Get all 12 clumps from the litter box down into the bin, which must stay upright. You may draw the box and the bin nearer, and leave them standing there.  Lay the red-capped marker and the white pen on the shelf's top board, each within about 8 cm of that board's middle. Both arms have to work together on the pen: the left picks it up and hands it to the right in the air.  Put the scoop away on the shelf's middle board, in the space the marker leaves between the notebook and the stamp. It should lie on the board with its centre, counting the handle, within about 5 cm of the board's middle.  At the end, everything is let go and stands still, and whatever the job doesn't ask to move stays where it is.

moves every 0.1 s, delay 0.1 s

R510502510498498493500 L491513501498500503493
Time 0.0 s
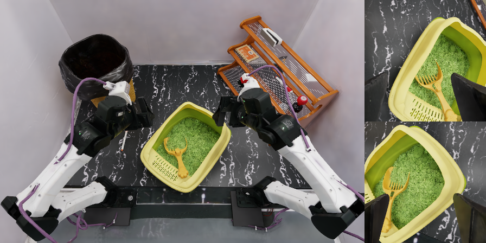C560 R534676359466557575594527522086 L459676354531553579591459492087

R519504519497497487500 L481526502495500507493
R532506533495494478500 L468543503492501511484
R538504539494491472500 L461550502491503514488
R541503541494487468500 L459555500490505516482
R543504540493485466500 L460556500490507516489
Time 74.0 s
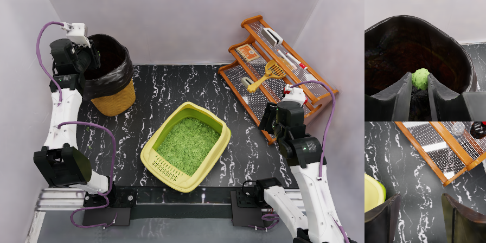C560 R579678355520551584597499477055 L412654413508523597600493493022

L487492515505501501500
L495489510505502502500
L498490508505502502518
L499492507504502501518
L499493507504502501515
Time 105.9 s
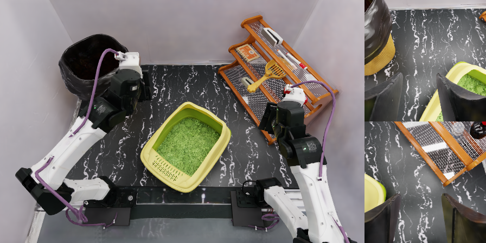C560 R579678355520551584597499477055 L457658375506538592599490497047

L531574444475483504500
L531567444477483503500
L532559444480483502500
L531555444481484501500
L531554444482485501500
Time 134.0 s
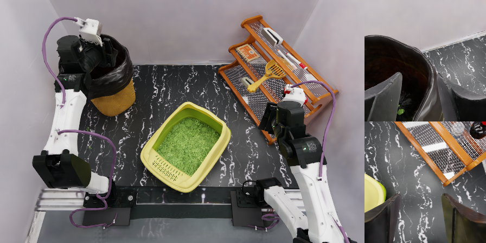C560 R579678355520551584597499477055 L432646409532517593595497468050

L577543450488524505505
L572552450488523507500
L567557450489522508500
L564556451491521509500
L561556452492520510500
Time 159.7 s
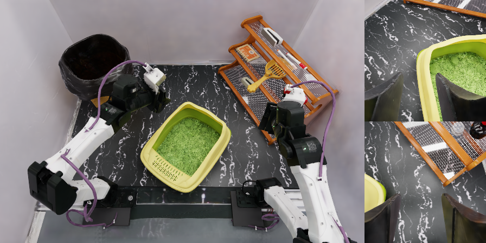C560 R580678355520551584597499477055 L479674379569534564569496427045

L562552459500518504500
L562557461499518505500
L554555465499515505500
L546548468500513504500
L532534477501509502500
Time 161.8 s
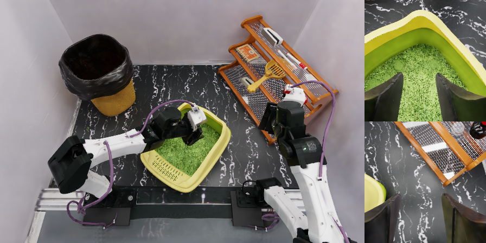C560 R580678355520551584597499477055 L515703356585540533537499407045

L525542498504520494500
L530539497506524490500
L532533499508526487500
L531527501508524486500
L530524500508523485500
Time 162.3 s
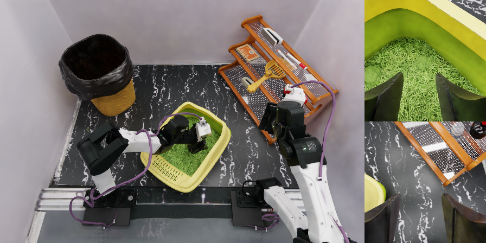C560 R580678355520551584597499477055 L524727354590541513515498401045

L526515501508517487500
L524506503508512487500
L519495507507507489500
L513500505504504493500
L507501505502502496500
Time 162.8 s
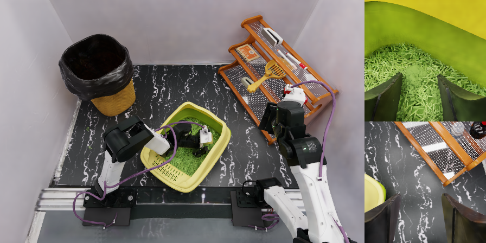C560 R580678355520551584597499477055 L531737354595532501500503400045

L504501504
L502501504
L502501503
L501502503499501500494
L501502503499501500494
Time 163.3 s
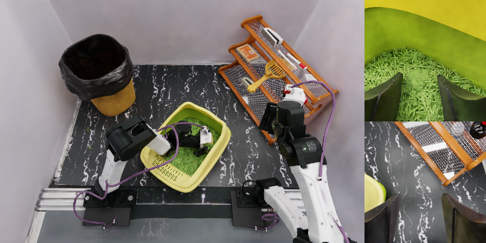C560 R580678355520551584597499477055 L532737354596529501499505400045

L501502503499501500491
L501501502499500501495
hold
hold
hold
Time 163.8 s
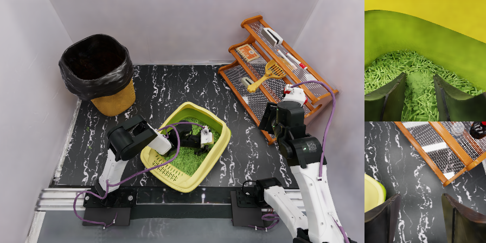C560 R580678355520551584597499477055 L533737354596528499498504400035

hold
L499501500499500501494
L499501500499500501494
L499501500499500501488
L499501501500499500490
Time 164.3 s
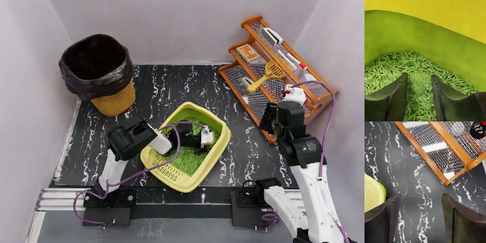C560 R580678355520551584597499477055 L533737354596529498497504400029

L498501501500499500492
hold
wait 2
L499500501500499500505
hold
L496489501
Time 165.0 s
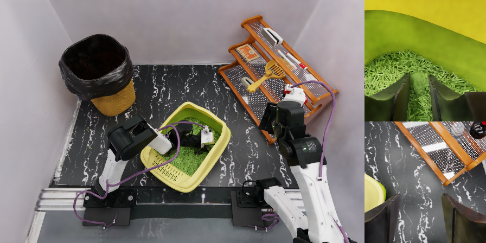C560 R580678355520551584597499477055 L533737354596529498497504400024

L493477502
L491471502
L492465501
L497467499502501497500
L501475497503502497500
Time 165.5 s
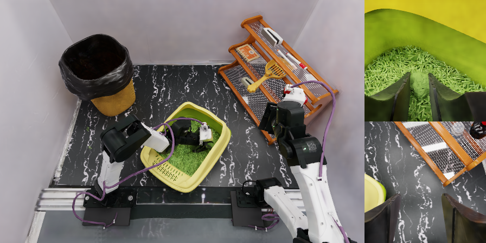C560 R580678355520551584597499477055 L530734355595532500500501400024

L501483497502502497500
L502486498502502497500
L503484498503502496500
L503483499504502495500
L504483499504502495500
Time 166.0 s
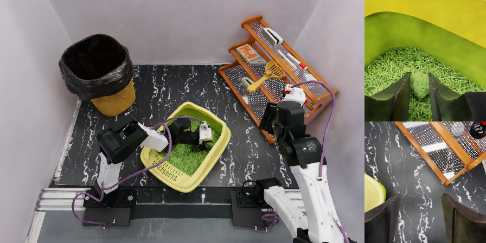C560 R580678355520551584597499477055 L530733355594533500500500400024

L503484499503502496500
L503488499503502496500
L503493498502502497500
L502498498
L501500498
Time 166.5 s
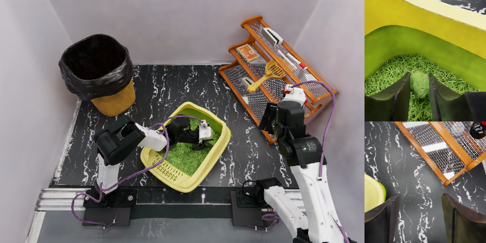C560 R580678355520551584597499477055 L531728355596529500499504400024

L500502498
L500503499
L500503499
L500503499
L500503500
L500503500
L500503500
L500503500
L493490500498494503500
L486477500497489504500
L472455502495479507500
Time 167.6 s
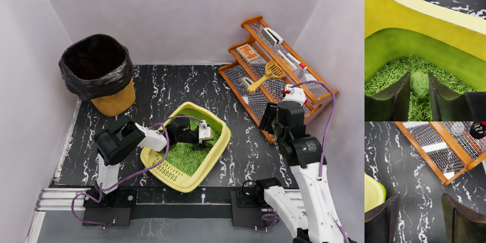C560 R580678355520551584597499477055 L530728355596529500499504400024

L463433506495470507500
L455425511494466507500
L449432514491466508500
L444448523489469508500
L442452531489473506500
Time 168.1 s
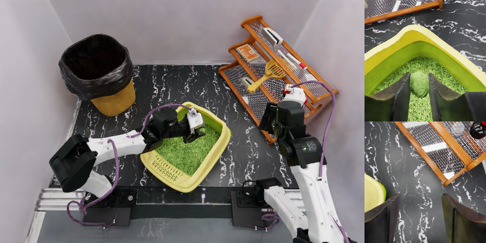C560 R580678355520551584597499477055 L516698356592529527526505404024

L439449537492476502500
L438443538494478499500
L442437534495481497500
L445433531496484495500
L444436529496485495500
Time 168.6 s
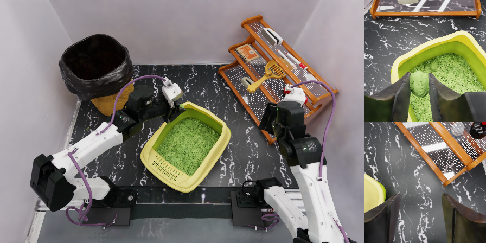C560 R580678355520551584597499477055 L494675371581529551552502415024

L442441528497485494500
L438451530497484494500
L434457533498482494500
L431469537498480494500
L429478541498478495500
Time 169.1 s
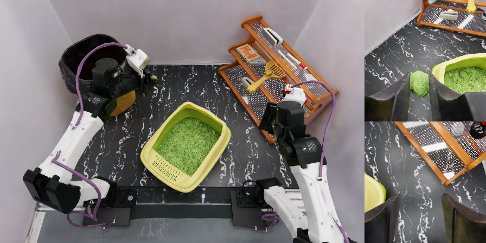C560 R580678355520551584597499477055 L471655384570522568569500428024

L429489546498477495500
L428494549498476495500
L426494549500475495500
L424489549503474495500
L422489547504473496500
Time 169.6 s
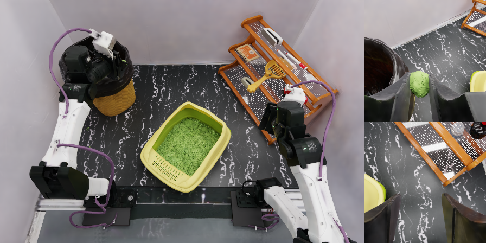C560 R580678355520551584597499477055 L439652402545521587589496455024

L420491545504471497500
L428494539503473498500
L435496533502475499500
L451493525503480499500
L461490518503484499500
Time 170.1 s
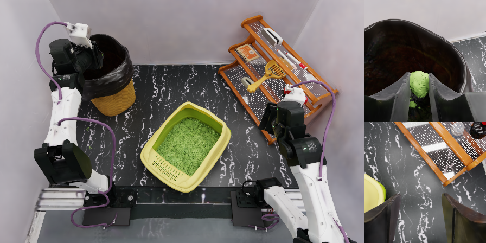C560 R580678355520551584597499477055 L413656415518522596598495482024

L475487512504489499500
L483485508504492499500
L488486506504494499518
L490487505504494499518
L490487505504495499514
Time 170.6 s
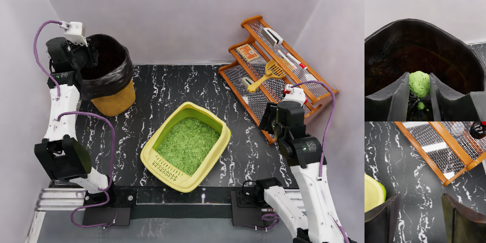C560 R580678355520551584597499477055 L408656418512522597599495489033

L490488505503495499500
L492490504503496499500
L494494503501497499500
L497499501
L499501501
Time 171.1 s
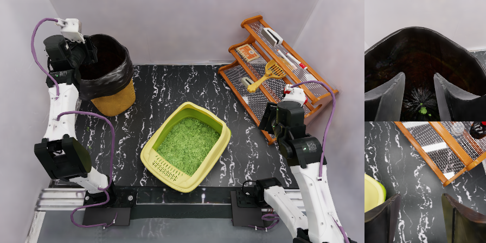C560 R580678355520551584597499477055 L406652419508518598600495493041

L500503500
L500503499
L501503499
L501503499
L501503499
L501503499
L501502499
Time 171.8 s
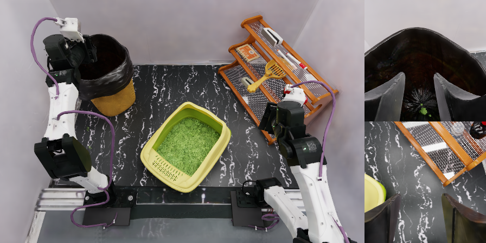C560 R580678355520551584597499477055 L405652419507518598600495494041

hold
hold
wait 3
L515498493500502500500
L530497487499505500500
L555496475498509500500
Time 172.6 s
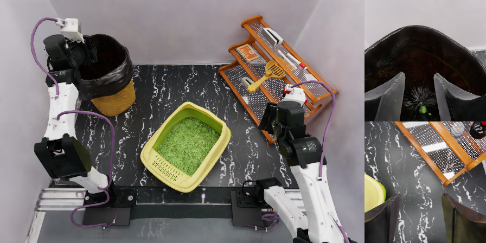C560 R580678355520551584597499477055 L405653419507519598600494494041

L575493463498512501500
L586493453497513501507
L584494450497513501506
L577508452495511501506
L573524455492510501500
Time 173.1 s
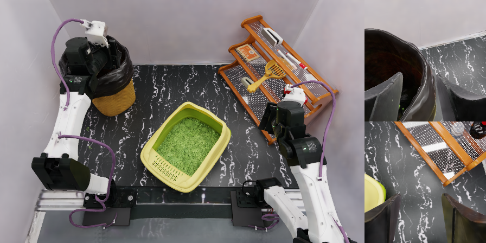C560 R580678355520551584597499477055 L435648407525519595597496476047

L569543457491510502500
L564551459492509503500
L559556459494509504500
L557551462498508504500
L557546464500508502500
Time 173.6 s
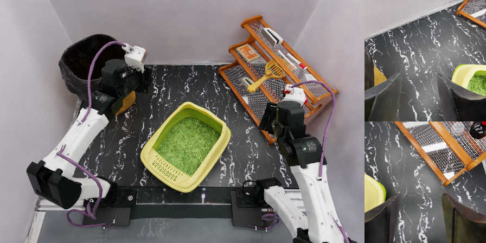C560 R580678355520551584597499477055 L463665390540533586591498458048

L556543465502508501500
L556542466502508501500
L557542467502508500500
L558543468502508500500
L559549469500508501500
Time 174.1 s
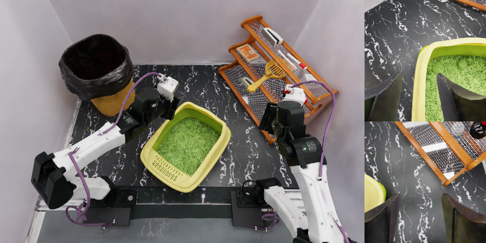C560 R580678355520551584597499477055 L487683375552538577582502443048

L552547472500507501500
L545540476500506500500
L531527483501503498500
L522518488501502497500
L512510492501500497500
